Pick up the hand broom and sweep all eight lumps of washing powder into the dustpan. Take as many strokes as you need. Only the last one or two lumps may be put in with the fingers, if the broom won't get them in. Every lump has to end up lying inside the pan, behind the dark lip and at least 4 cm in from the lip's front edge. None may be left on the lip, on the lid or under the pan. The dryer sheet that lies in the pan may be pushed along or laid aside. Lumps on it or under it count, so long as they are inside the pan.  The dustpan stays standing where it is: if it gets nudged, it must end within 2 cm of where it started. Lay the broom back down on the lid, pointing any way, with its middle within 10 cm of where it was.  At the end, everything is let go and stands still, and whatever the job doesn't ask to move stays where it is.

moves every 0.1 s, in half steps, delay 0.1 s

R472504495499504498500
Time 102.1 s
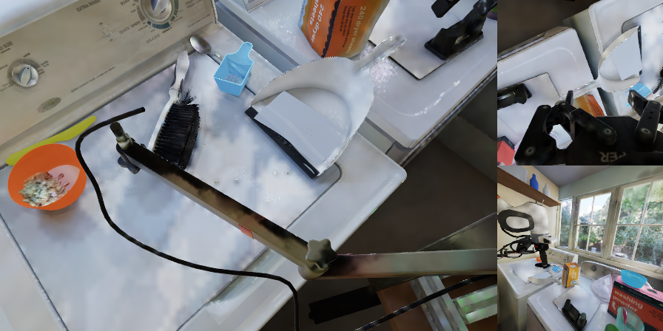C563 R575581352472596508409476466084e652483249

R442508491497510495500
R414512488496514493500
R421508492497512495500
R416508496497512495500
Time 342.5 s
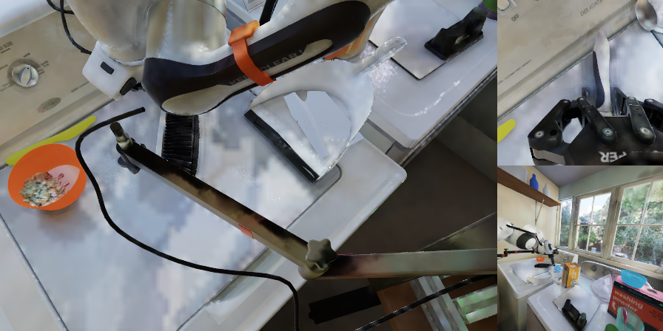C563 R457632361496594534599500512039e570537311

R502500501500502500465
R502500501500502500475
R500502500500502500477
R500500500498502501477
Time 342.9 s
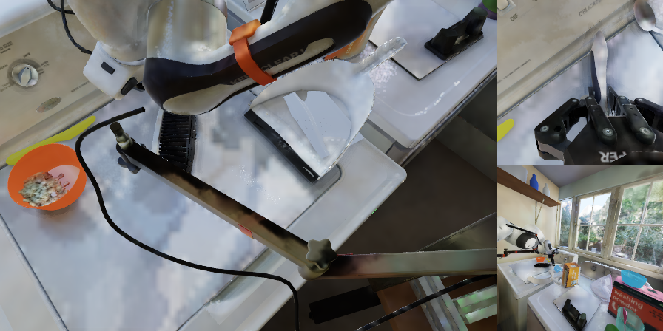C563 R457632361497594534599499512023e571536311

R500500500498502501477
hold
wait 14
R503456495
R509412487
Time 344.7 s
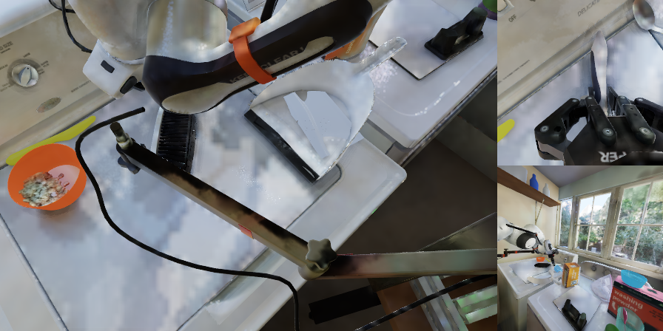C563 R457632361497594533599499511023e571535311

R513398480495510503490
R520400474488520503490
R526426472483530505490
R528450474478538504490
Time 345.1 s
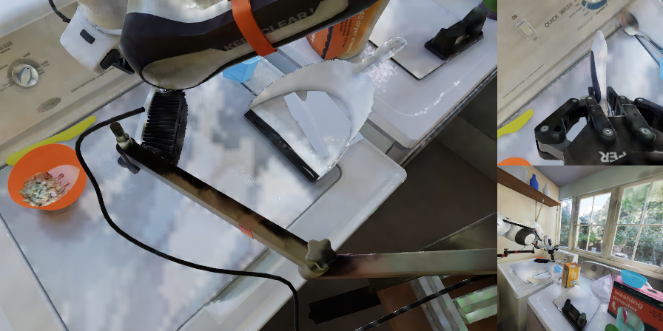C563 R457618358497595530600502504023e573530310

R525466477476542504490
R521470478477544506490
R515468479477546506490
R513464478477546508490
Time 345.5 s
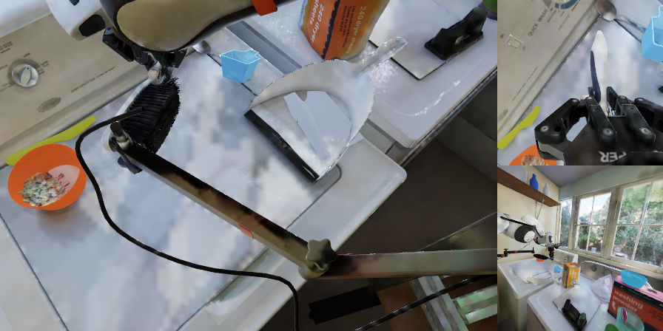C563 R460611354500598518598503482023e575526311

R511462480475546509490
R511460480475546509490
R515462486475548507490
R516464490477548506490
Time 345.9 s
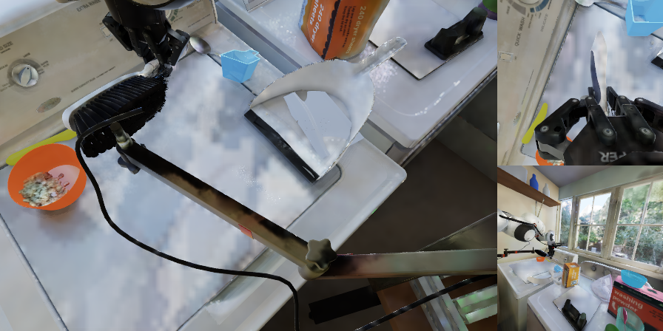C563 R462605350499600505591503459023e577523312

R517468493477548508490
R518472497480546510490
R523478500485548512490
R521482503492548517490
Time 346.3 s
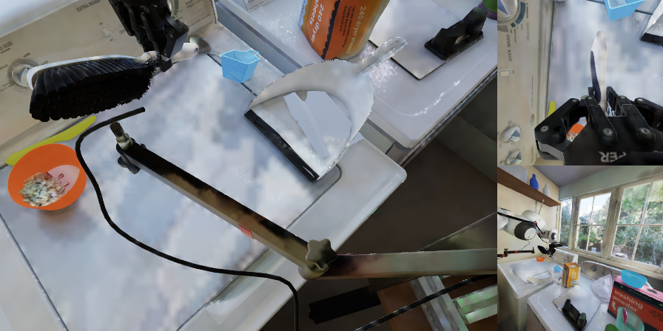C563 R463600348494600493578500438023e580520314

R522484504495550520490
R528486505497550521490
R533488506499550521490
R538488509499550521490
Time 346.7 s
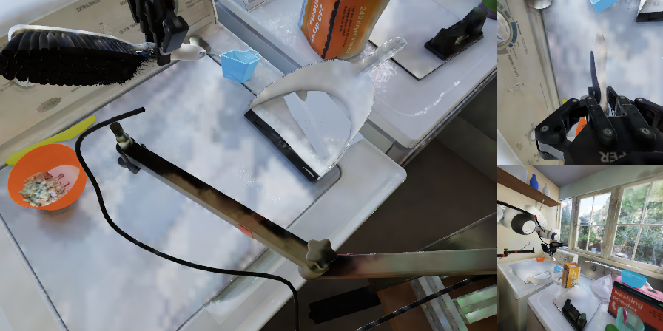C563 R463597348483598491561503421023e587513315

R539490512499550521490
R539490514499552521490
R542490516499552521490
R542490518502552522490
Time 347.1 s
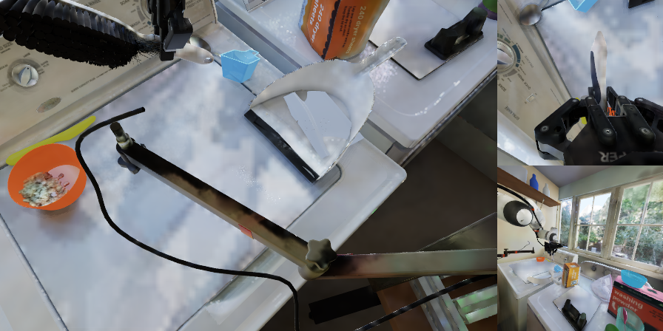C563 R466595349471596494538505408023e594505313

R543492520502552522490
R543492520502552522490
R544492519502552522490
R544490519502552522490
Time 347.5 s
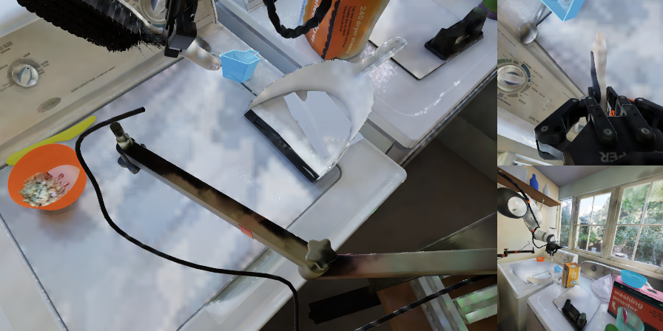C563 R468594351460592500513506401023e599499310

R546490519510550520490
R546488519517548518490
R545488515525548516490
R544488511529546515490
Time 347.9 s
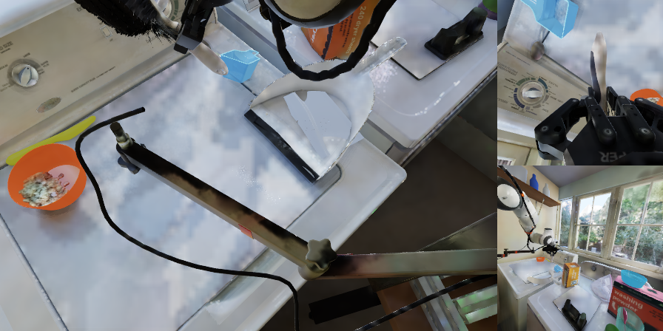C563 R473594354454588514486508401023e601494304

R543488507529544517490
R542488503527544517490
R537492500523538517490
R531492498519528516490
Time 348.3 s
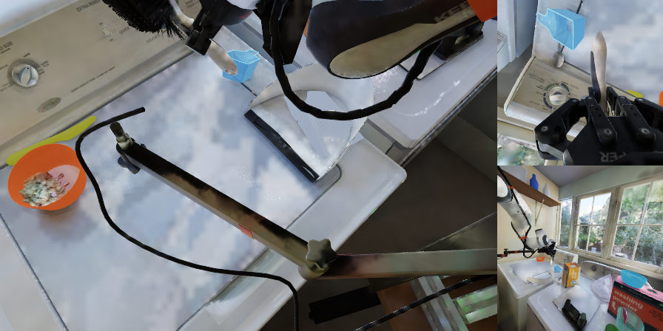C563 R478594357456582538462521410023e600491295

R528492497519528516490
R519494495514518513490
R522496496513520511490e495494458
R524498498515522508490
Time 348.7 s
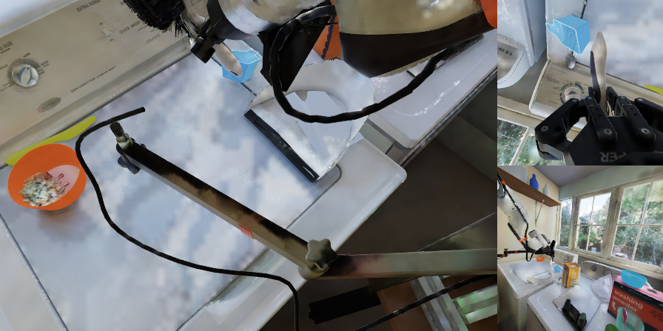C563 R482594357458575551446525419023e599490288

R525502500516524506490
R522504496516522506490
R520506499518522506490
R519506503519522507490
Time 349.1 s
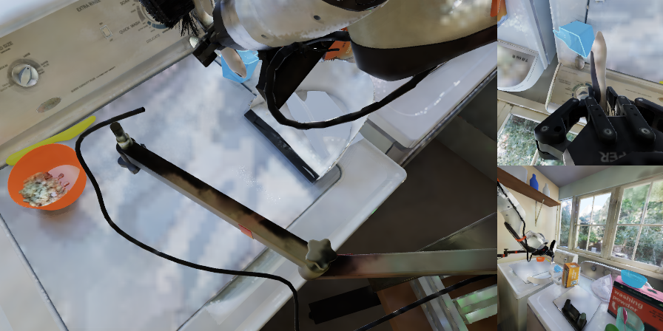C563 R485594357463570562434527430023e598490283

R515506502516516504490
R509504502511508503490
R504504501508500500490
R502502501506496498490
